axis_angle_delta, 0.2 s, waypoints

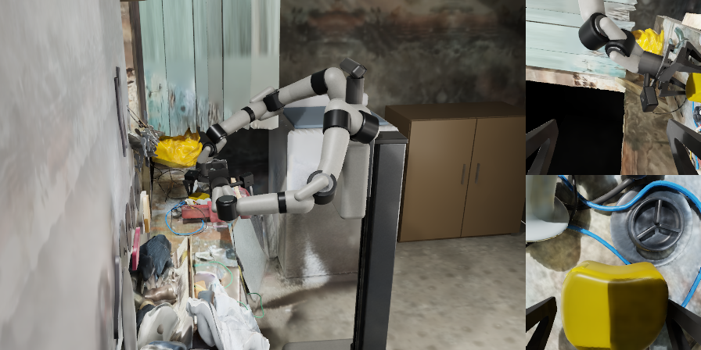R 528 -118 29, 12 24 -96, 89 -46 0, 87. L 471 103 204, 11 -99 9, -10 -10 -99, 89. Camera 500 1795 814, -10 -93 -34, -99 11 0

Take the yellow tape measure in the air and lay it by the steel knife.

right position: 0.0 0.0 0.4; rotation: -0.06 -0.98 0.16 0.3; gripper: 8.8
left gripper: 9.0
